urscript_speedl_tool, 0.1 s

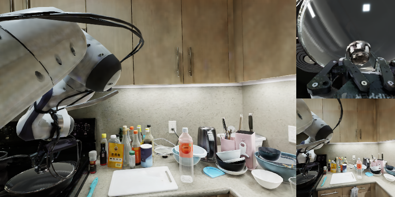R -523 328 696, -33 93 15, -43 -1 -90, 47. Camera 493, 0 1 100, 100 3 0

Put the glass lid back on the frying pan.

speedl(in_tool([0.000, 0.000, 0.000, 0.00, 0.00, 0.00]), a=5)
rq_move(236)
